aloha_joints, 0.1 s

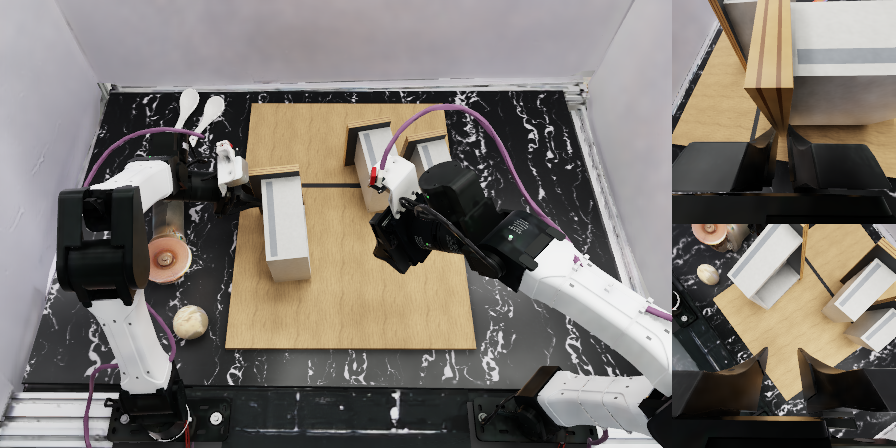R joints 46 68 60 -32 -7 -6, 234 -53 212, 46 62 -63, 81 -59 1, 45. L joints 2 111 70 -29 69 79, 396 178 81, 16 -93 -34, -98 -11 -16, 13. Camera -185 28 953, 51 0 -86, 0 -100 0
[0.042, 1.938, 1.213, -0.503, 1.200, 1.382, 0.14, 0.799, 1.193, 1.056, -0.558, -0.128, -0.097, 0.50]

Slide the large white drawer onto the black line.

[0.014, 2.030, 1.354, -0.394, 1.175, 1.186, 0.00, 0.791, 1.157, 1.072, -0.537, -0.113, -0.067, 0.49]
